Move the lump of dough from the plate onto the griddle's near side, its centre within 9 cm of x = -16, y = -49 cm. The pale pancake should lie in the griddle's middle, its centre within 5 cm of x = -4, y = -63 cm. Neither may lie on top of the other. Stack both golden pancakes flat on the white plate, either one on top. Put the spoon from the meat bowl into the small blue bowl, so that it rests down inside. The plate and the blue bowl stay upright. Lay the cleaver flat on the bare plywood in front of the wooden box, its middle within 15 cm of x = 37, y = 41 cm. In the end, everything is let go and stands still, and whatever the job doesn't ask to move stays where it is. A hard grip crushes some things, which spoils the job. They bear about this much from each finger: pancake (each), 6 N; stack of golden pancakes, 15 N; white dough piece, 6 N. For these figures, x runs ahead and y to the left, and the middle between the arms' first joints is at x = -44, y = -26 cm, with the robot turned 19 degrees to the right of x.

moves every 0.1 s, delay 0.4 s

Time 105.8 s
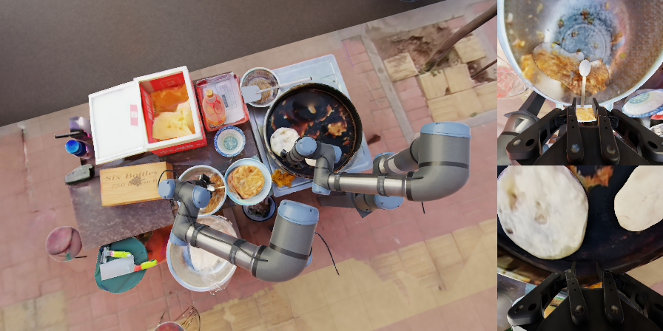C582 R550805300491599493578503438044 L452780264541591507483500599034

R490501517
R485500522
R483500525
R482499529
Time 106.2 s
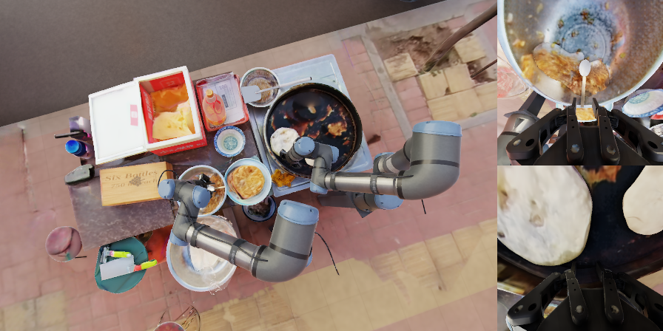C582 R549809302491599493578503438044 L452780264541591507483500599034

R483499530
R486500533
R488500534
R492501536500503500522
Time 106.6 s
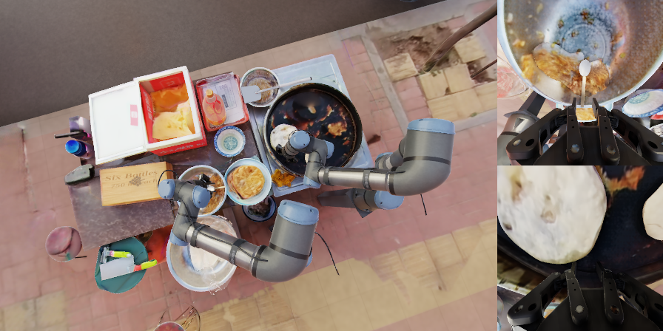C582 R544809310491599493578503438044 L452780264541591507483500599034

R494502536500505500522
R498503536500511500530
R501504536500515500518
R504503537500522501508
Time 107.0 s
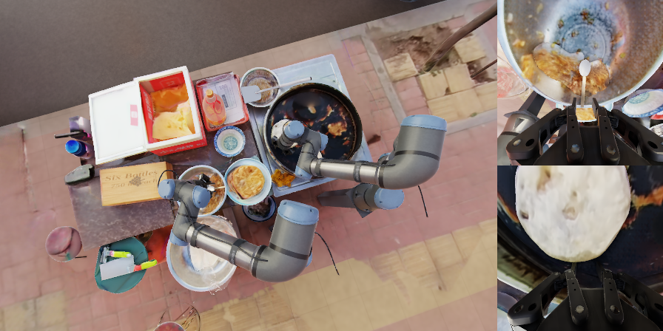C582 R538809321491599493578503437044 L452780264541591507483500599034

R504502537500526501500
R507500536500530501500
R509500534500531501500
R514500533500532502500
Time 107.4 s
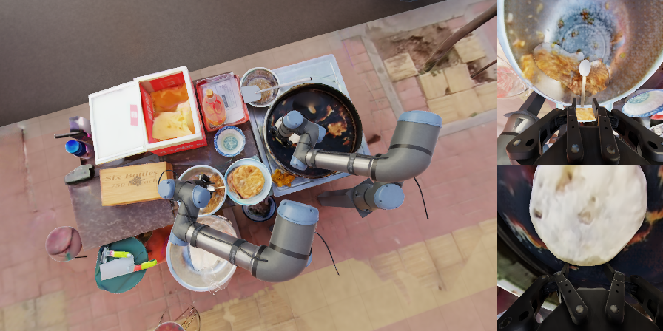C582 R537809334490599495568503427074 L452780264541591507483500599034

R515500532500532502500
R520500529499531501500
R523500526499530501500
R528500519500524501500
